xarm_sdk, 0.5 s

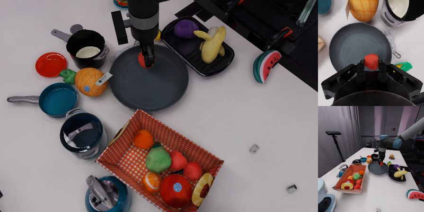R 579 -90 78, 0 0 -100, -46 -89 0, 39. Camera 884 314 753, -29 -34 -89, -75 66 0
arm.set_servo_cartesian([578.9, -90.2, 77.9, -179.9, -0.2, -27.3])
arm.set_gripper_position(392)

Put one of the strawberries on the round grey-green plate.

arm.set_servo_cartesian([577.6, -90.7, 59.2, -180.1, -0.1, -27.3])
arm.set_gripper_position(603)
